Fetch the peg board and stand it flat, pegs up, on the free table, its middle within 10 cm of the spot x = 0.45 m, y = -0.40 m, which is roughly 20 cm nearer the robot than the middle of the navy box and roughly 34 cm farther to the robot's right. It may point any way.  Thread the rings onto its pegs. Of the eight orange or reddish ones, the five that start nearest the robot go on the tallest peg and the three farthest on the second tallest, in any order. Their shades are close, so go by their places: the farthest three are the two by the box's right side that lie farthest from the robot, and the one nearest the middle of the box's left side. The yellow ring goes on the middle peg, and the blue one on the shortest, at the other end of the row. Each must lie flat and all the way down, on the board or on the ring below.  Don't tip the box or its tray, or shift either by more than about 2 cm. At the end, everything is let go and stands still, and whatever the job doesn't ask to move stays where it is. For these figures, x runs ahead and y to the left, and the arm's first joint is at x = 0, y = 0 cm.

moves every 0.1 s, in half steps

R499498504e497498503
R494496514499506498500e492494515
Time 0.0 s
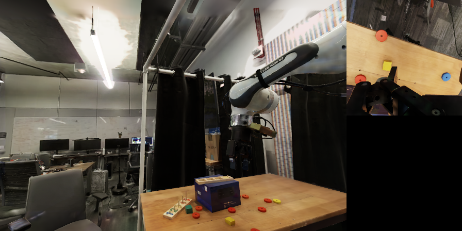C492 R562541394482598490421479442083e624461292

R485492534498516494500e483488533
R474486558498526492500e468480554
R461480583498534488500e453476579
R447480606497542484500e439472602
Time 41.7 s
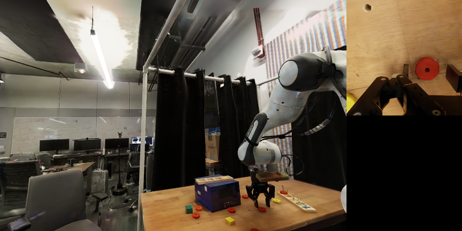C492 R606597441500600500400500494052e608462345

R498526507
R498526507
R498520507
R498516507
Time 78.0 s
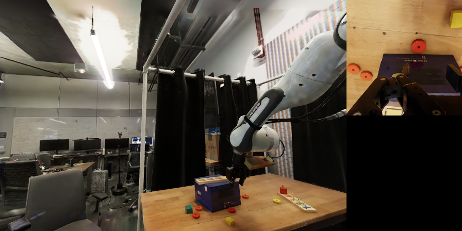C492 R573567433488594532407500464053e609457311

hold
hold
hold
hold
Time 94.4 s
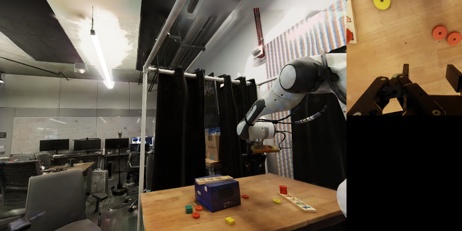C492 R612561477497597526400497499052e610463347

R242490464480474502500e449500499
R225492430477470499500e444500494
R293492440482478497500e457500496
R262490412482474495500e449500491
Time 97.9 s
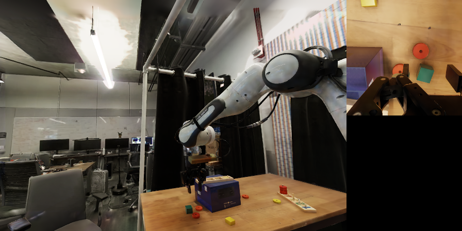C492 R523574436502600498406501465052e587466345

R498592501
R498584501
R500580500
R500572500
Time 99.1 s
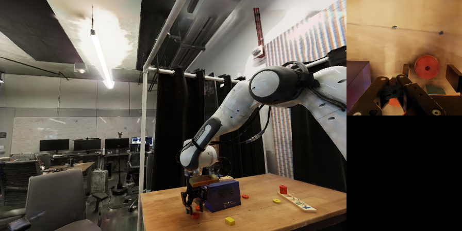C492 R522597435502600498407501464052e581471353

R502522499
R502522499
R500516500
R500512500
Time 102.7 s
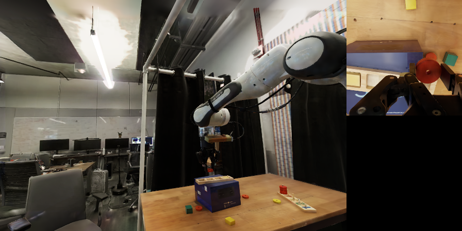C492 R546548443500600502405501468036e598460335

R594376532496494499490
R584388528496494499490
R573400528496494499490
R544434520496492499490
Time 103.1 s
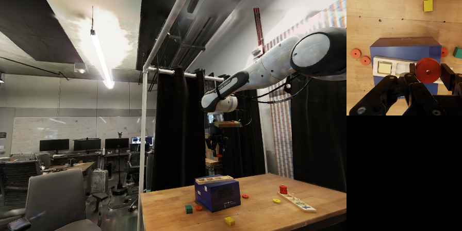C492 R560532446500600502405500468036e602459332

R521464512496492499490
R502486508496492499490
R497496505496494499490
R497498505496494499490
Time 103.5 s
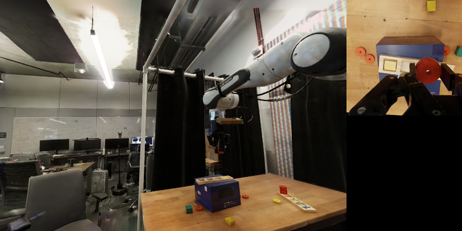C492 R561529447500600502405500467036e602459332

R497498505496494499490
R495498506496494499490
R496498508
R496498508
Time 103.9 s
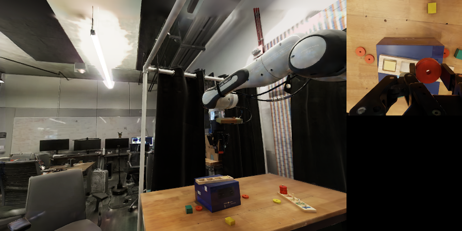C492 R561529447501600501406501465036e602459333

R497500505
hold
R497500497
R496498495
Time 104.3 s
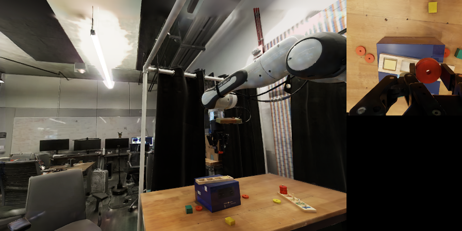C492 R561529448501600500406501465036e601459334

R496498495
R499498496
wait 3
R513506509500502500490e501500504
R545524538500508500490e499506523
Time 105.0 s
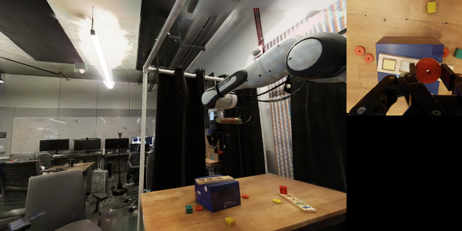C492 R562529448500600500406500465036e601459335

R598552579501518497490e499516551
R662588624501526497490e506528586
R722624658501534497490e518542618
R673602627501526497490e514538600
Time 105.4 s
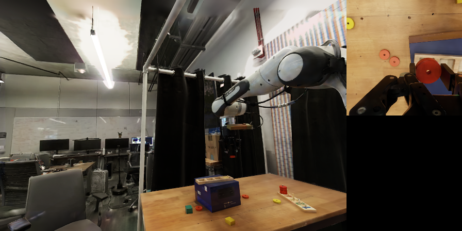C492 R587539462501600499402501479036e603462343

R699618623502528499490e532550611
R728630614504532499490e552560614
R671598587504524501490e543548585
R716616576504526501490e565558589
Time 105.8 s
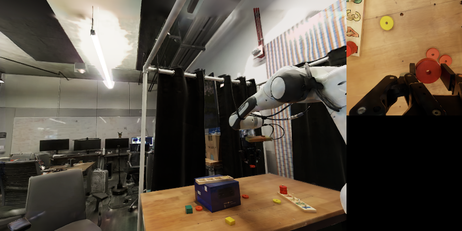C492 R620557474501600498400501494036e610469357

R731626558504528501490e580566584
R671594546504522501490e563552562
R679600531504522501490e572556557
R656590523506518500490e567554546
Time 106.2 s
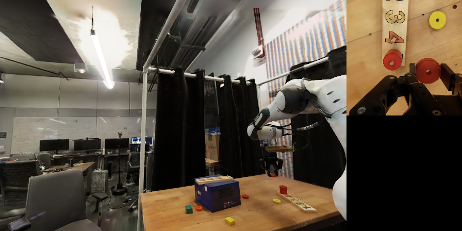C492 R651573477500600497400500508036e621476366

R621572519506514500490e554544534
R573546519506508498490e534532523
R528524523
R498506526
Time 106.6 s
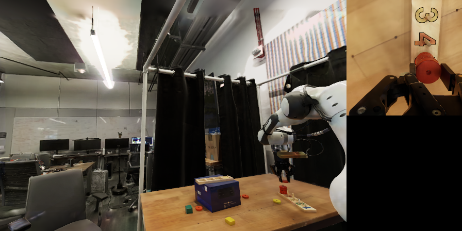C492 R664580477499600498401499514036e627480369

R490500522
R495502518
R500504515
R501506510
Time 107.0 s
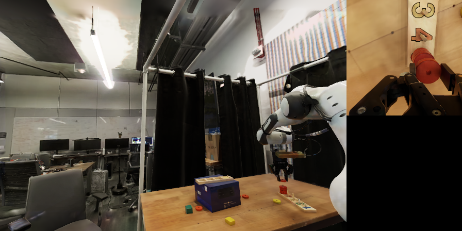C492 R663579479499600500401499513036e627480369

R502506508
R501506504
R503504501
hold
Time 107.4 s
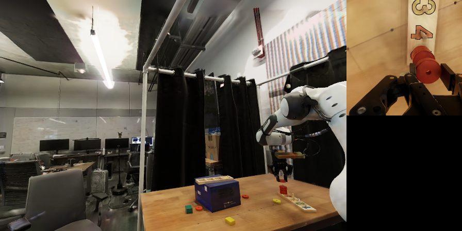C492 R663580480500600500401500512036e627481369

hold
R504498499
hold
hold
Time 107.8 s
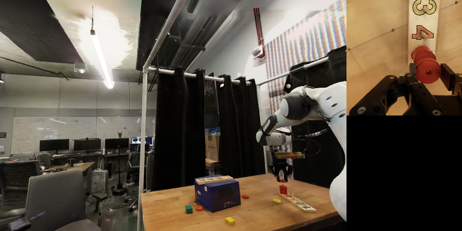C492 R663580480500600500401500513036e627481369

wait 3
R497506499
R497512499
R497514499
R499518498
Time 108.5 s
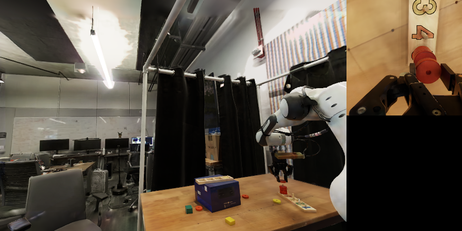C492 R663581480501600500401501513036e627481370

R499520498
R499516498
R499512496
R499508496
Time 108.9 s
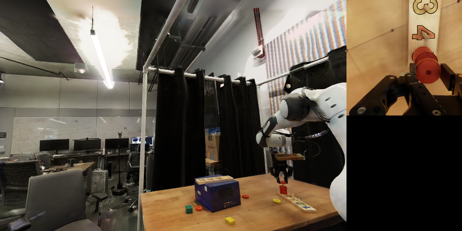C492 R663583480501600500401501513036e627482370

R499504496
R499504496
R499504496
R498504494
R498504494
R499502496
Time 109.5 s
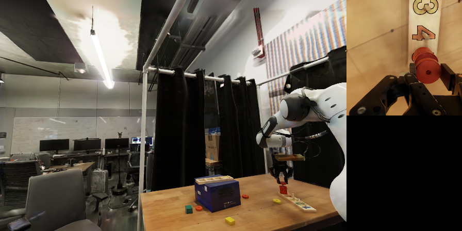C492 R663583480501600500401501513036e627482370

hold
R499498498
R499496498
R499496498
R499496498
R499500498
R499502498
R499506498
R499508498
R499510498
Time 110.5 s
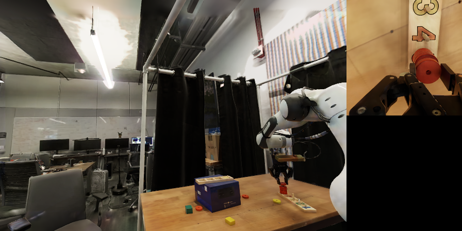C492 R663584479501600500401501513036e627482370

R499510498
R500508500
R500506500
hold
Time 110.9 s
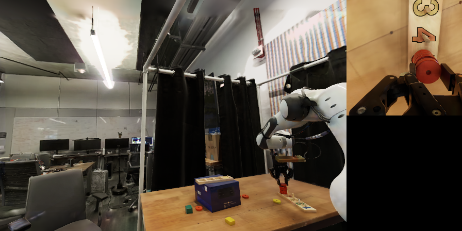C492 R663585479501600500401501513036e627482370

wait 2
R501508502
R501512502
R501512502
R501512502
R501508504501500502517
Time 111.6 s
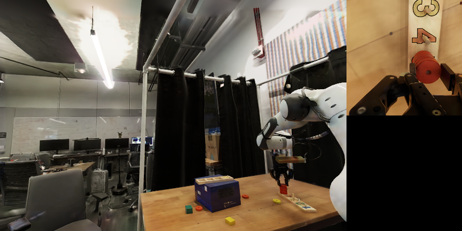C492 R663586479501600500401501513036e627482370

R501506504499500503517
R501500504499500503517
R501496504499500503510
R501482504
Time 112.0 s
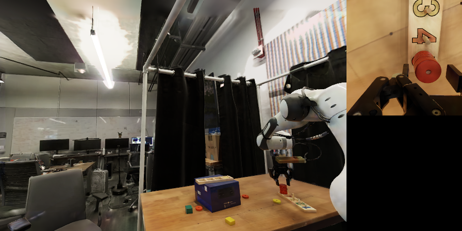C492 R663586479501600500401501513053e627482370

R501470504
R487452504499494503500
R473438500499490503500
R443448497497478503500
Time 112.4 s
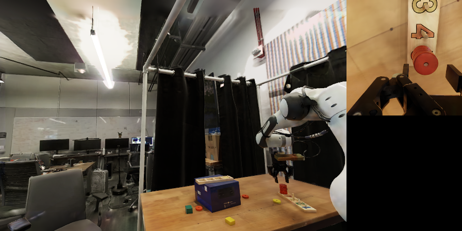C492 R662581480501600502401501512052e626481370

R417462494496464501500
R414478491494462502500
R408496487494458502500
R409506482494456502500
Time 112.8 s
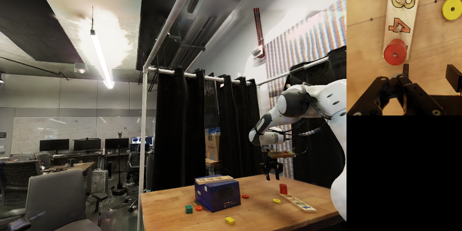C492 R649579482501600501400501496052e623479368

R421508482496458501500
R420510485498458501500
R417510488500456500500
R424508490500458500500
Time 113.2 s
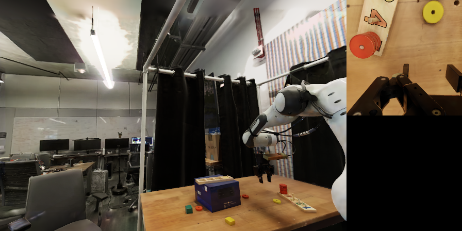C492 R636582481500600500403500477052e620478368

R418510492500456500500
R416510492500456500500
R423508494500458500500
R420510493500458500500
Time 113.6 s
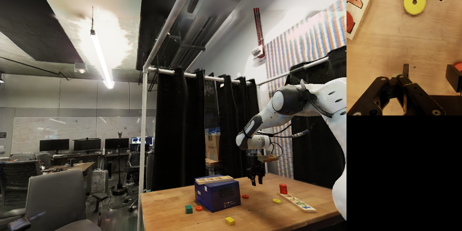C492 R624584481500600499409500459052e617477368

R425508494500458500500
R430508497503460501500
R449506497503470501500
R461508497500478500500
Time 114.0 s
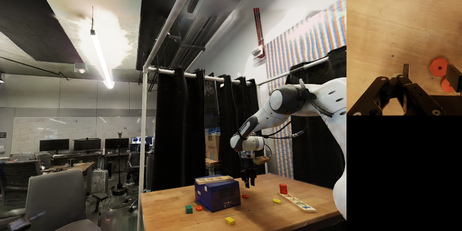C492 R613586480500600500416500445052e615477368

R470510497500484500500
R473512500500486500500
R473512502501488502500
R478512503501488502500
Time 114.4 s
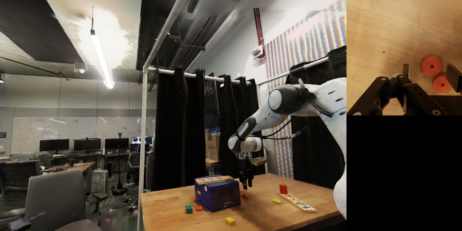C492 R609588479501600499418500442052e614477369

R480512504503490501500
R481512506503490501500
R481512506500490500500
R481512506500490500500
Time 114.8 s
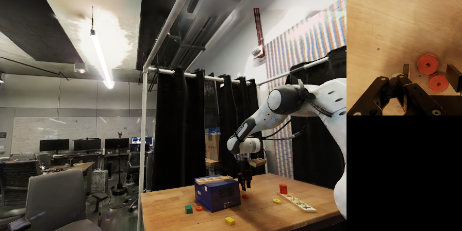C492 R607589479501600500420500440052e613477369

R485508507501492502500
R492506507501494502500
R495504506
R497502505
R498502507
R498502507
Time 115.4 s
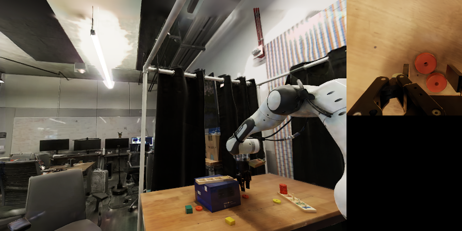C492 R606590479501600500420500440052e613478369

R497502505
R497500505
R499500504
R501498504
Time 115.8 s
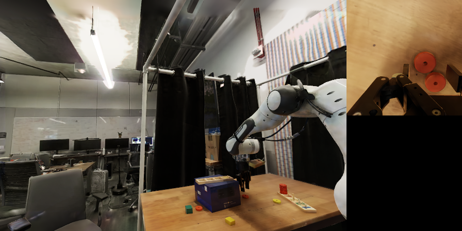C492 R605590480500600500421500438052e613478369

R501498504
R501498504
hold
hold
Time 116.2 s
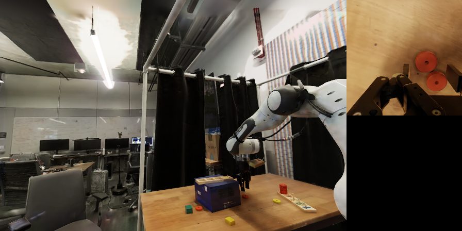C492 R605590480500600500421500438052e613478370

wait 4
R497516499
R495528497
R493538498
R494538500
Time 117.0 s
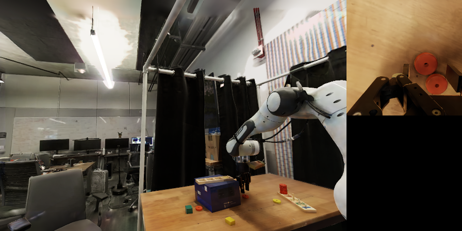C492 R605593480499600499422499438052e613479371

R496528499
R496522501
R498518501
R498518501
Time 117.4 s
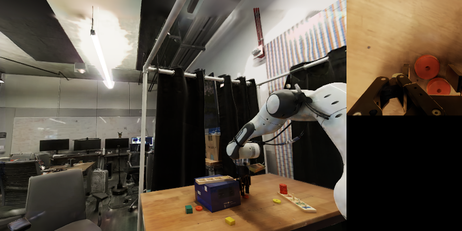C492 R604597480499600499422498438052e614481372

R497516499
R497518499
R499518498
R499514498
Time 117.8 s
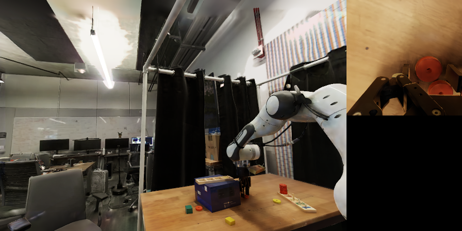C492 R604599480499600499422498438052e614482373

R499508498
R499504498
hold
hold
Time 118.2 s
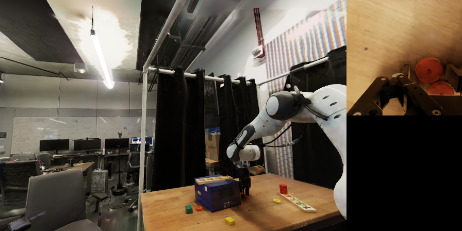C492 R604600480499600499422498437052e614482374

R499502498503502497460
R499502496501502497460
R500502494501502497460
R500502492499502498460
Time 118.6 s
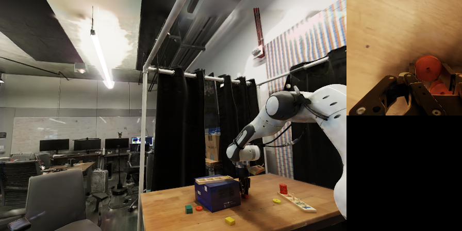C492 R604600481499600500422500437037e614482374

R500486492499502498464
R501470491499502498464
R519440488499502498464
R539412484
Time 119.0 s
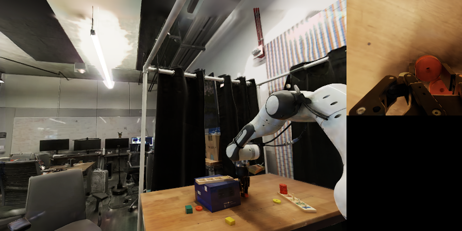C492 R604597482500600501422501438037e613481373

R538422480
R527442479
R514470479
R504488480495498504490
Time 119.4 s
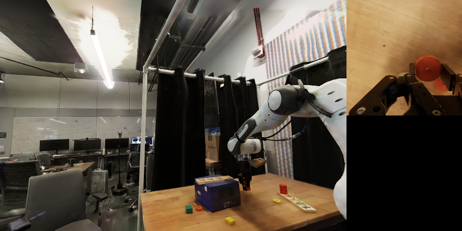C492 R608590481502600502421503439037e614478369

R502494480495498504490
R504492484495498504490
R502490487495498504490
R501488491
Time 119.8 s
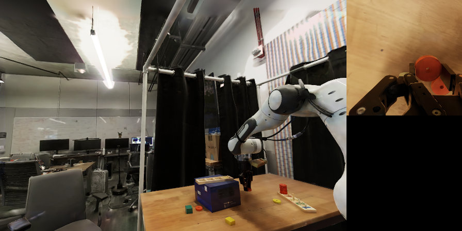C492 R609590479501600500421501439037e614477369

R499490496
R497496499
hold
R496504501
